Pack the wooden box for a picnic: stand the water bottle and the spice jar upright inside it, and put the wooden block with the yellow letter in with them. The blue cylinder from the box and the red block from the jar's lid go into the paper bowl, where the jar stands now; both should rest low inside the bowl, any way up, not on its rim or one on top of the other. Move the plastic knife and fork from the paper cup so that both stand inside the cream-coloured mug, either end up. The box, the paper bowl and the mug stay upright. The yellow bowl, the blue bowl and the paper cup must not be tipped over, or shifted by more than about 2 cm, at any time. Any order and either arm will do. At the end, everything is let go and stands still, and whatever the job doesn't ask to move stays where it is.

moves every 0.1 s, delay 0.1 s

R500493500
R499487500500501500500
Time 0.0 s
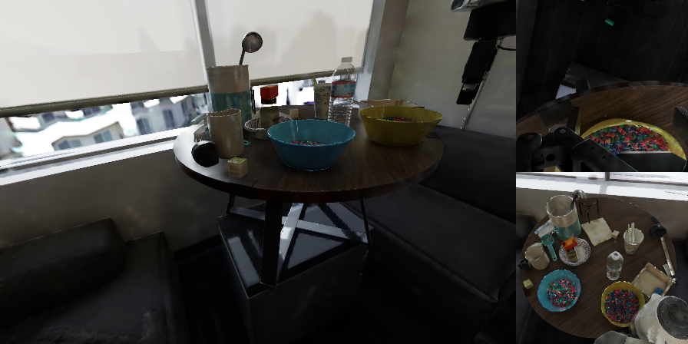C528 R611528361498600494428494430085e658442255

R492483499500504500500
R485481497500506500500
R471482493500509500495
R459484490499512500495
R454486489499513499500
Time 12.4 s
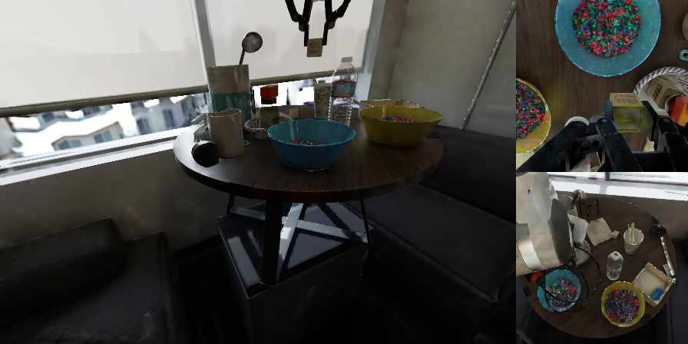C528 R535495373500600503405499532029e624437291

R533494515497496499490
R534494517497495500490
R537494520497495500490
R531495515497496500490
R532495515497496500490
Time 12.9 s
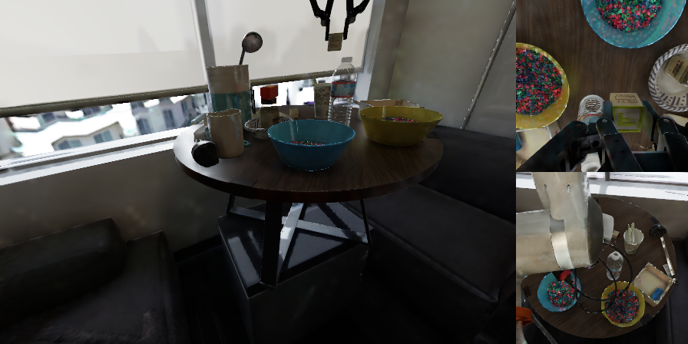C528 R548492382500600502404499530029e627436290

R532494516498495500490
R536493519498495500490
R530494515498495499490
R531494516497496499490
R531493518497495499490
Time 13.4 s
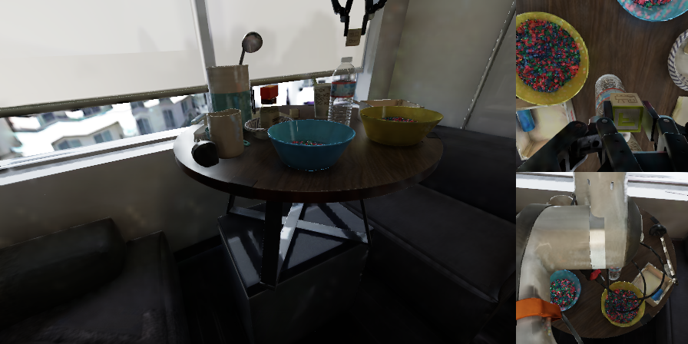C528 R561490390500600503404499527029e629436290

R534492522498495499490
R528492520498496500490
R529491521498496499490
R530491522498495499490
R533490526497495499490
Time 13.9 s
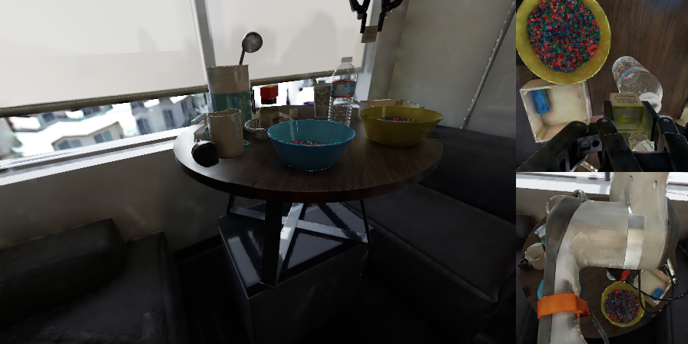C528 R573489398499600503403499525029e631436291

R527492523497495499490
R527493526497495499490
R527494528497495499490
R530493531497495499490
R525494526497496499490
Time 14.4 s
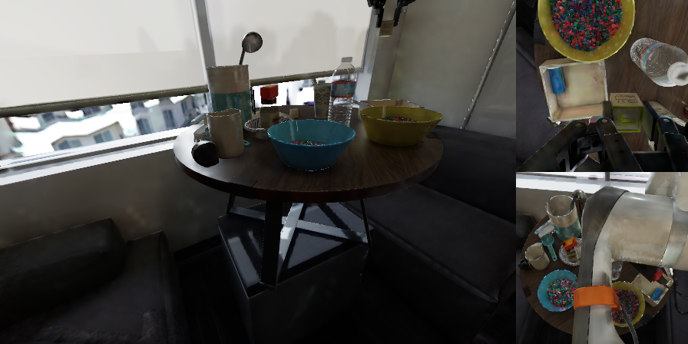C528 R586486405499600503403498523029e632436294

R526498527497496499490
R527502529497495499490
R525503527497495499490
R526511528497495499490
R525517527498495499490
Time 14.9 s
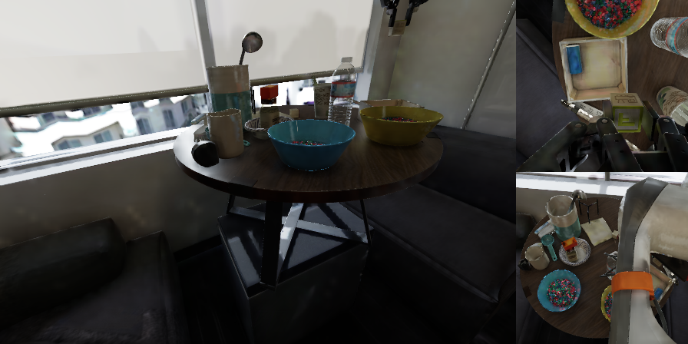C528 R598486414500600502402499520029e632437299

R521527525498495500490
R518535525499495500490
R509530519499496500490
R504536514499496501490
R500540510499496501490
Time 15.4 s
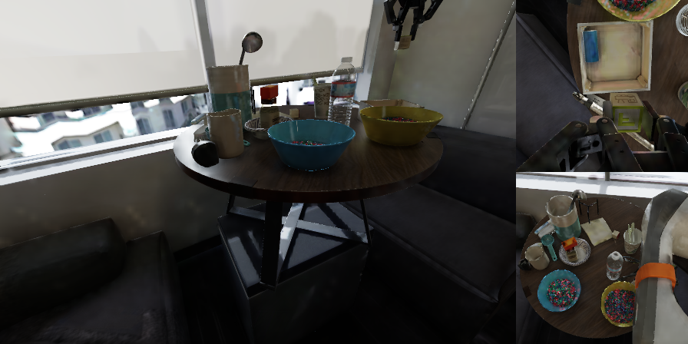C528 R607495420501600501402500518029e632438303

R500544508500495501490
R499549506500495501490
R499550505500495501490
R498547503500496501490
R497541503500496501490
